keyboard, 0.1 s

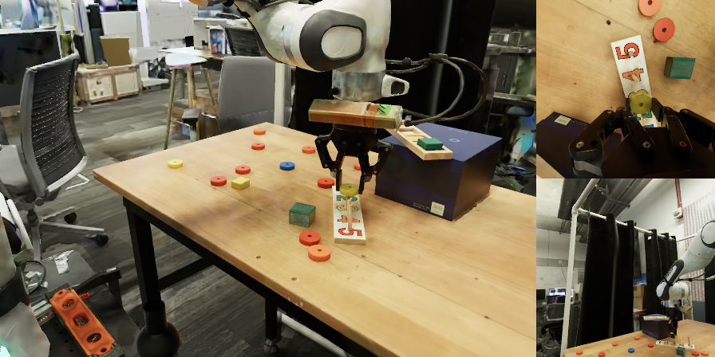R 153 333 739, 1 100 0, -93 1 36, 35. Camera 397, 0 40 92, 100 0 0

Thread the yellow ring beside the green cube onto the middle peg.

> x35
